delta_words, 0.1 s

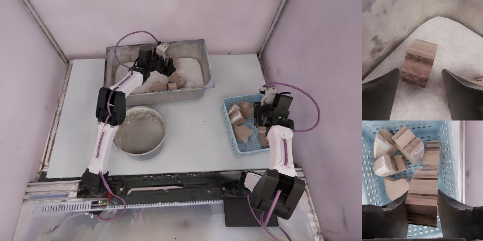R 357 823 443, 8 73 68, 99 -12 1, 41. L -57 878 792, 67 36 65, 71 -6 -70, 73. Camera 966, 1 89 46, 100 -1 0

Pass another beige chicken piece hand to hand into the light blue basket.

R down 18 away 25 tipaway 11 tipleft 7 close 10 L right 2 down 4 away 5 tipnear 1 ccw 1 close 1
